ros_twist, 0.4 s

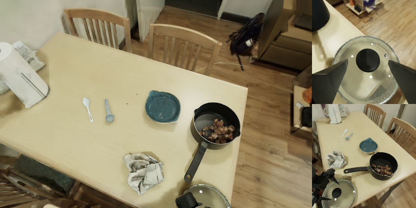R 176 -173 97, 48 -48 -74, -70 -72 1, 80. Camera 153 0 765, 48 18 -86, 37 -93 1

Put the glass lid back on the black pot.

twist: {linear: {x: 0.024, y: -0.021, z: -0.047}, angular: {x: 0.00, y: 0.00, z: 0.00}}
gripper: {position: 0.078}
